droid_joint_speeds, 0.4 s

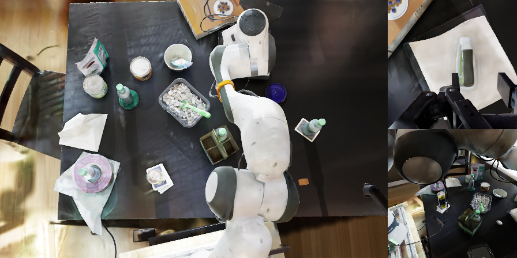R joints -38 49 23 -71 -32 135 -147, 769 -333 247, 29 -22 -93, -61 -79 0, 47. Camera 283 -24 1352, 18 -4 -98, -20 -98 0

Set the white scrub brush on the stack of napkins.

done
